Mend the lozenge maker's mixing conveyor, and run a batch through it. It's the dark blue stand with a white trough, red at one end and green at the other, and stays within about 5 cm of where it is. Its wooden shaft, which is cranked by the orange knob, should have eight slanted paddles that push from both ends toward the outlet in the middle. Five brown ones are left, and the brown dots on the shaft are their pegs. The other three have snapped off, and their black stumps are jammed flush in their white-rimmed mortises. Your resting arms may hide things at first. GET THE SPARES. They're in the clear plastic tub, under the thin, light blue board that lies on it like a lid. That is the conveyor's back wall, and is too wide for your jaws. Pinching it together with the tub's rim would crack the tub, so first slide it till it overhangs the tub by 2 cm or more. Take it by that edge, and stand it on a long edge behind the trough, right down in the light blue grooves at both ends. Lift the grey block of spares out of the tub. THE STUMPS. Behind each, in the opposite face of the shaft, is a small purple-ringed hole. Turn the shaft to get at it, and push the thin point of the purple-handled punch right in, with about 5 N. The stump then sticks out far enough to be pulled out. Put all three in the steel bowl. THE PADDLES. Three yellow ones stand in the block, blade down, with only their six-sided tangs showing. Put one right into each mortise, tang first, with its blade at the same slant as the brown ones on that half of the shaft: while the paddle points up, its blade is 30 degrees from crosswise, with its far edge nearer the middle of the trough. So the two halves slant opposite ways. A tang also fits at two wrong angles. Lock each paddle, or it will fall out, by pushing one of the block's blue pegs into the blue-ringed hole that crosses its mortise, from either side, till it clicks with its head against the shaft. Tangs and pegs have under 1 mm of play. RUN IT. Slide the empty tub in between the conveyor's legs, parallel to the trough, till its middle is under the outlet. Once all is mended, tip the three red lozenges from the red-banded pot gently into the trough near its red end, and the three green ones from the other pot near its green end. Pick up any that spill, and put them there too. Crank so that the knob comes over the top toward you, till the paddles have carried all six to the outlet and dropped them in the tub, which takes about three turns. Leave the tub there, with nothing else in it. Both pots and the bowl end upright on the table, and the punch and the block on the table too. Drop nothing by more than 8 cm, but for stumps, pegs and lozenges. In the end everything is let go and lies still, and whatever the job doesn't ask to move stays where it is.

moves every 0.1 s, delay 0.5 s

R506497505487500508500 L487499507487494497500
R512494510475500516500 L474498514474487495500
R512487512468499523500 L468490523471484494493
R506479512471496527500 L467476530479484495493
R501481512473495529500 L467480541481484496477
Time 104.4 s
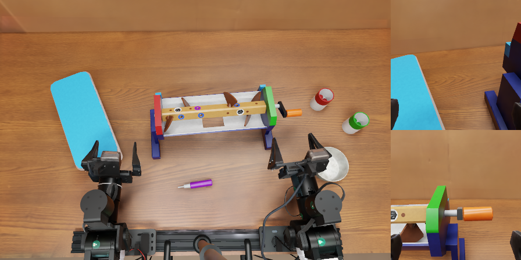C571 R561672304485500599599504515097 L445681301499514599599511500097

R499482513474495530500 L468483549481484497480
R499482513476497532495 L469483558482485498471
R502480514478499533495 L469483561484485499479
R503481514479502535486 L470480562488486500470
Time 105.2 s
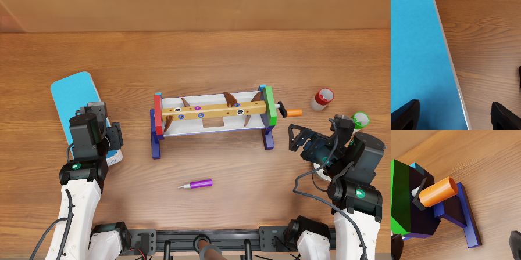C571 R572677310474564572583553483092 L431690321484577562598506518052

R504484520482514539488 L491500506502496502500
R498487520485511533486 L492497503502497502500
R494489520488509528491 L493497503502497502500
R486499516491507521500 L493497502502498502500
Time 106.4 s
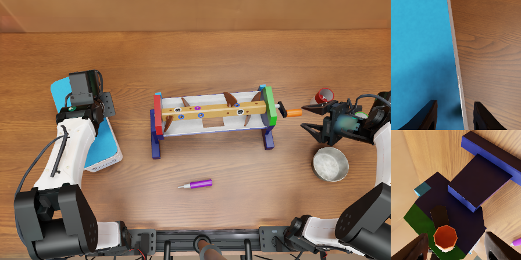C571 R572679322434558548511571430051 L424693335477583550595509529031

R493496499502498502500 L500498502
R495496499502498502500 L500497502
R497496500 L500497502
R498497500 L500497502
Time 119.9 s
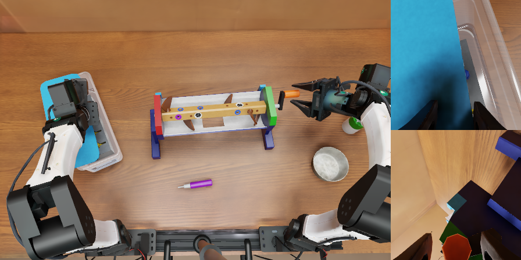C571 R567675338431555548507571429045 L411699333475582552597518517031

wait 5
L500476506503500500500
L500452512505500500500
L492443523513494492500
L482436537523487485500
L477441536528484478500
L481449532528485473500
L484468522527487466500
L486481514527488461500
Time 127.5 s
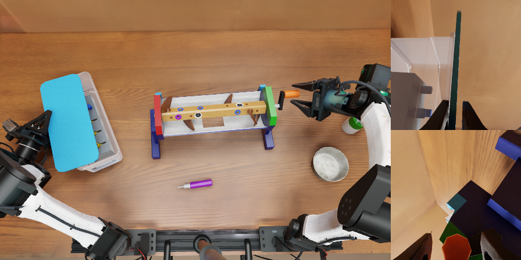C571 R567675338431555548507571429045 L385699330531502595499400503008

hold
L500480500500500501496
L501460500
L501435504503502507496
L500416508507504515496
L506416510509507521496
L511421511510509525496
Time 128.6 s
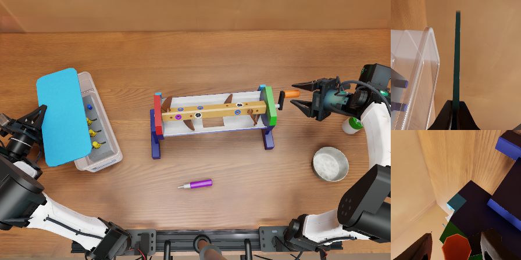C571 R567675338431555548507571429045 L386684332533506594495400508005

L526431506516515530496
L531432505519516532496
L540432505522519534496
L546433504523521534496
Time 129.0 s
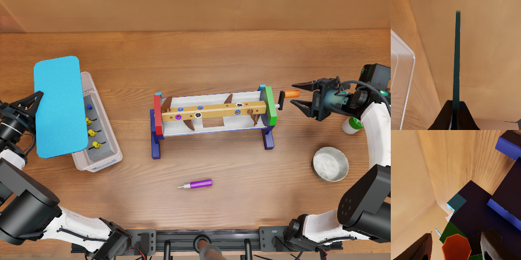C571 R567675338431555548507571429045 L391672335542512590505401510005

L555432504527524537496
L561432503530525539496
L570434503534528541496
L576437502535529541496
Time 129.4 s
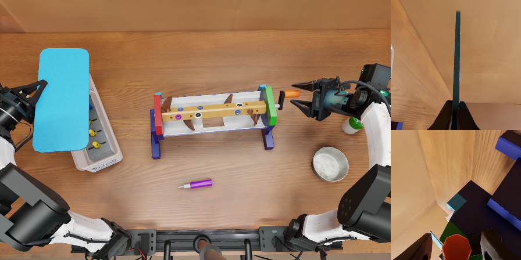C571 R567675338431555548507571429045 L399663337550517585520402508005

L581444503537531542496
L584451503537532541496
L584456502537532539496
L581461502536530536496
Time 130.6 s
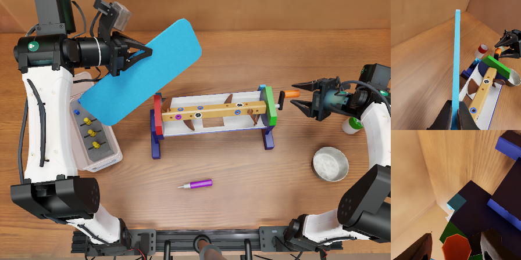C571 R567675338431555548507571429045 L475633342581546535552469420005

L561515494518518510496
L559515494518518509496
L537525497512512507496
L518532500508507504496
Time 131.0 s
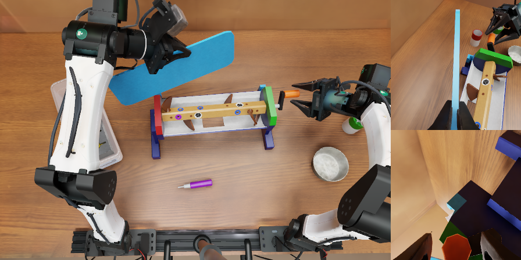C571 R567675338431555548507571429045 L499635341579556525533495406005

L502522500505503502496
L495503498504501501496
L497481497507501498496
L498477497507501497496
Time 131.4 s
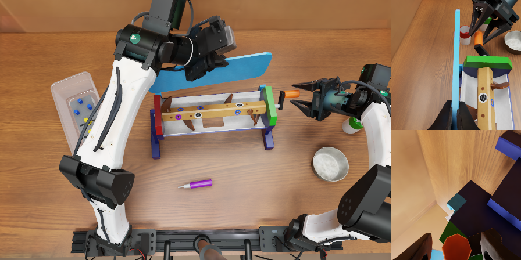C571 R567675338431555548507571429045 L520642338578560517513512402005

L498477496507501497496
L497477496506501497496
L498479495505501497496
L498484496504501497496
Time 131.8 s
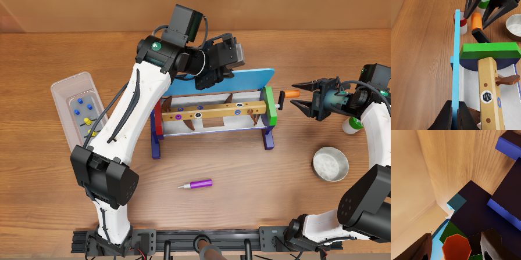C571 R567675338431555548507571429045 L521654339575564515511510401005

L499491498502501498496
L500498499
hold
L500502500
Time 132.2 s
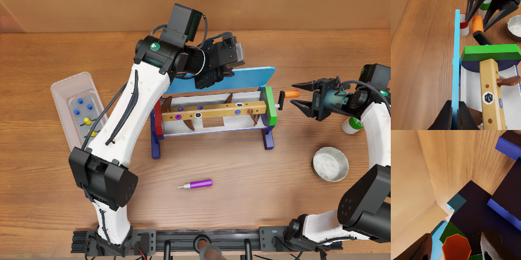C571 R567675338431555548507571429045 L521651338576563517511514402005

L499502501
L499503501
L499503501
L500503501
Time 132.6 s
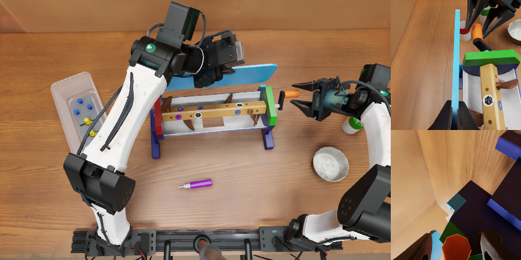C571 R567675338431555548507571429045 L521648338577561519510517402005

L500503501
L500502501
L500502501
L501502502
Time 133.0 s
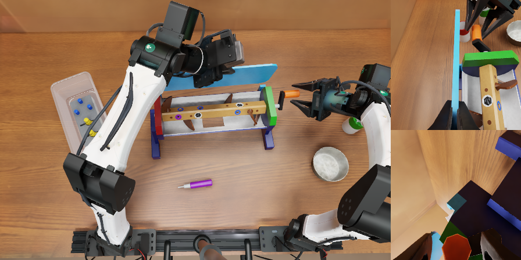C571 R567675338431555548507571429045 L520647338577561518510517402005

L501502502
L501502502
L501502502
L501502502
L501502502
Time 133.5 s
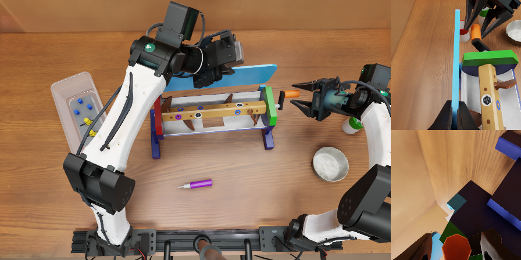C571 R567675338431555548507571429045 L520648338577561518510516402005

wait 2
L500498500
L500497500
L500497500
L497500507498499499496
L494503514495499499496
L494504513495499499496
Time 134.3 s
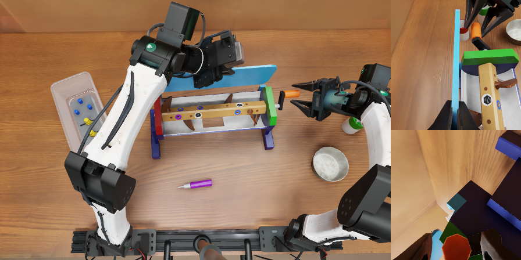C571 R567675338431555548507571429045 L521649338577561518510515402005

L498504507496500498496
L502500498498502497496
L503502495497502498496
L502507495497501499496
L501511496496501500496
L501515496495501500496
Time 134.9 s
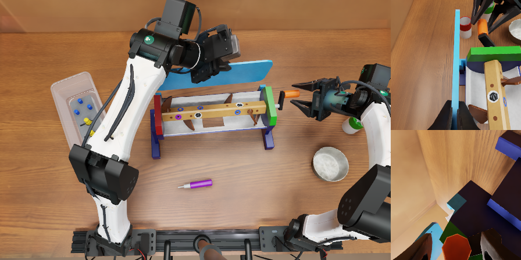C571 R567675338431555548507571429045 L518651342577562516512511401005

L500517495495501500496
L500519495494501501496
L500518496495501501496
L501517496495501500496
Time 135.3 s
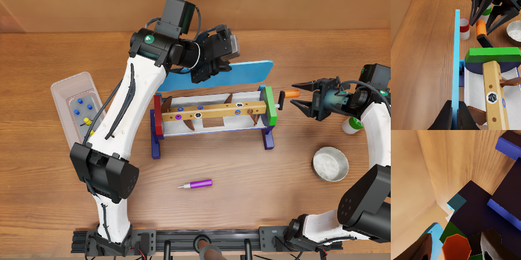C571 R567675338431555548507571429045 L519650342578561515511510401005

L501518496495501500496
L500515496496501500496
L500512497496500500496
L500511497497500500496
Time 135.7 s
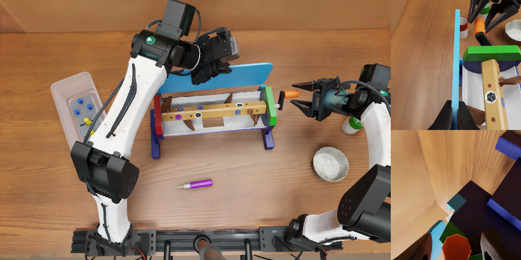C571 R567675338431555548507571429045 L519652341578561513511508401005

L500510497497500501496
L499510496496500501496
L499506496
L499506497
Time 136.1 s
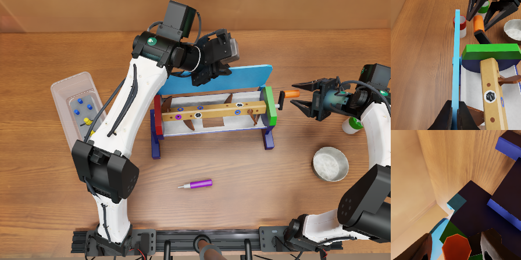C571 R567675338431555548507571429045 L519654341578561512510507401005

L500503497
hold
L499506500
L499511501498500499496
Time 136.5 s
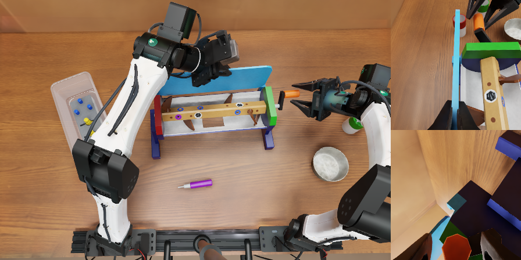C571 R567675338431555548507571429045 L520656341578561512510506401005

L499515502
L499514502498500499496
L500509501
L500510501
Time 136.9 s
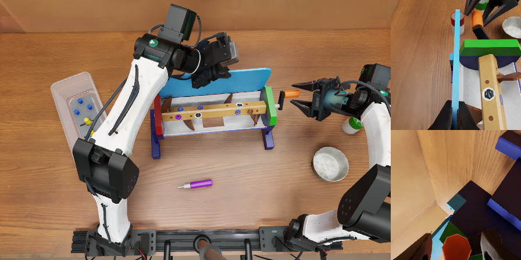C571 R567675338431555548507571429045 L519657341578562511510504401005

L499512501
L498513501498500501496
L498511501
L498511501
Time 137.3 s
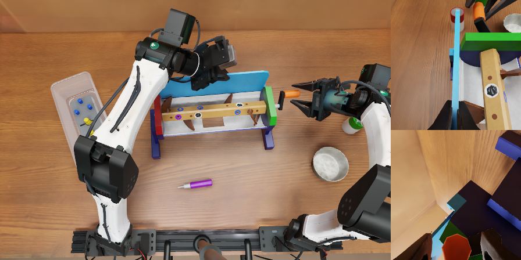C571 R567675338431555548507571429045 L519661341578562510510503401005

L497514501
L497517501
L498515501
L497512501
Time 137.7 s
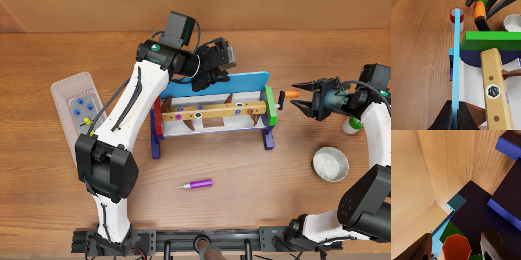C571 R567675338431555548507571429045 L520663341579561509510502401005

L498510501
L498509501
L497509501
L498509501
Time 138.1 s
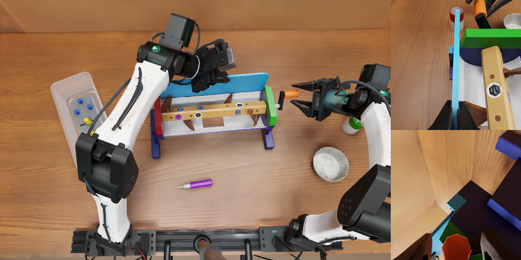C571 R567675338431555548507571429045 L520665341579560509510502400005

L498509501
L498508501
L498507501
L498507501
L498507501
L501508500
L503509499499501501496
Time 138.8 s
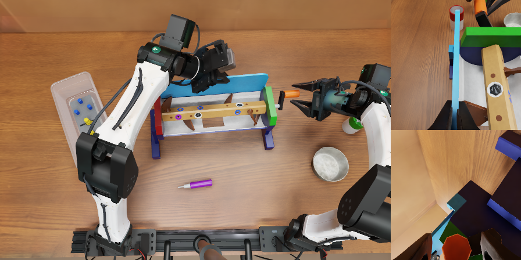C571 R567675338431555548507571429045 L520666342579560509510502400005

L505510497
L507509496
L507507496
L504504498
L500502501
L499502501499499501496
hold
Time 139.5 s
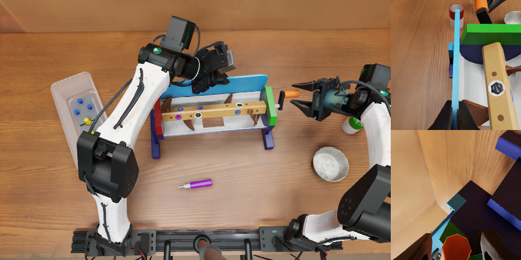C571 R567675338431555548507571429045 L520668342579561509510501400005

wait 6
R516483493503500498500 L501501501500500500526
R532466486505500497500 L501501501500500500526
R525464475511492491500 L501499502501500500518
R506470468516482485500 L502495501
R480491457515472483500 L496474502504500498500
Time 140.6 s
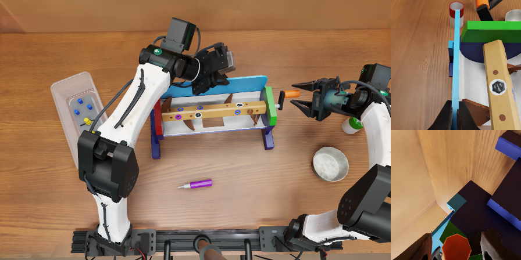C571 R567675338431555548507571429045 L520669342579561509510501400005

R468502455516467481500 L491453503506500497500
R464507457516465480500 L482439502507498497500
R464510459515464480500 L474430503510495497500
R464509462517462480500 L457448496501485501500
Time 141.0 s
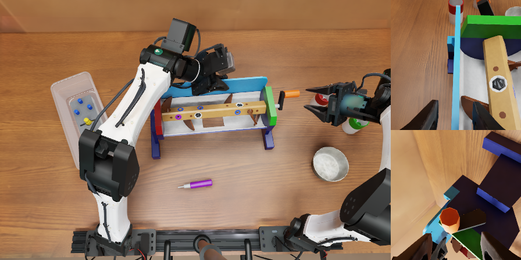C571 R574670330432558545507567426045 L519670341578562508510499401030

R462509461518458480500 L443461490494475504500
R457510458519453479500 L431453489493466505500
R455511458520449478500 L426448489492461506500
R451513457522444477500 L427457491490460507500
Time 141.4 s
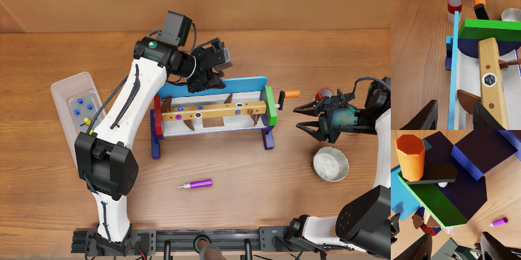C571 R564670315429564529538570440045 L515664341576564507512495401030

R449514457523441476500 L429466492490461508500
R449513464524442477500 L430475495491461508500
R450511474525444479500 L429479494492461509500
R455513481524449480500 L429492490490461510512
